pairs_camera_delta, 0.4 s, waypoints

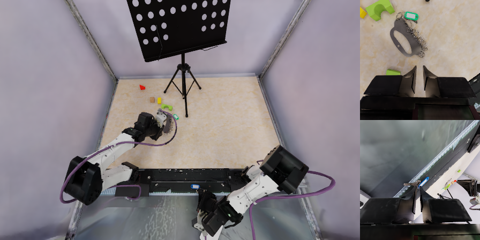R 105 372 750, -49 17 86, -75 -58 -31, 9. L -121 77 870, 47 -6 88, 75 56 -35, 17. Camera 860, -4 -48 -87

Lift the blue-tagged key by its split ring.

R: position x=-2 y=+0 z=+3 rotation rx=+0.1 ry=+0.0 rz=-0.1 grip=-1 | L: position x=+0 y=+0 z=+0 rotation rx=-0.1 ry=+0.0 rz=+0.0 grip=-1
